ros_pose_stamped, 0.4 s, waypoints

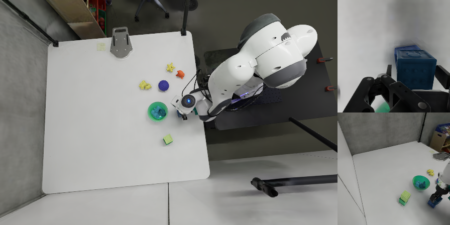R 424 122 85, -1 -1 -100, -4 100 -1, 77. Camera 543 276 1131, -2 -15 -99, -99 12 0
pose: {position: {x: 0.4242, y: 0.1223, z: 0.0849}, orientation: {x: 0.019, y: -1.000, z: 0.003, w: 0.003}}
gripper: {position: 0.0766}

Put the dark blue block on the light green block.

pose: {position: {x: 0.4233, y: 0.1214, z: 0.0861}, orientation: {x: 0.019, y: -1.000, z: 0.002, w: 0.002}}
gripper: {position: 0.0176}
